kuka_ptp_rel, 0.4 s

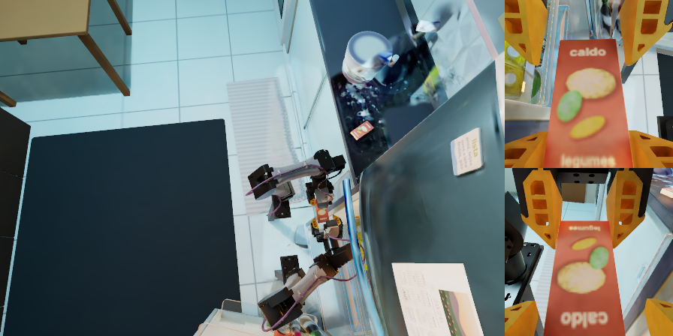R joints 26 55 20 4 -59 -34, 152 42 64, 1 97 -26, 99 2 11, 69. L joints 13 60 52 -86 41 104, 144 113 74, 8 -65 -76, -100 -3 -8, 47. Camera -166 -89 1248, 4 31 -95, 99 -11 0

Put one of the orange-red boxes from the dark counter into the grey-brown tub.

R: PTP_REL {A1 -8.58, A2 0.87, A3 1.77, A4 -13.50, A5 -7.10, A6 -12.59}
R: GRIP(70.7)
L: PTP_REL {A1 0.04, A2 -0.03, A3 -0.23, A4 1.49, A5 1.32, A6 -0.29}
L: GRIP(37.6)
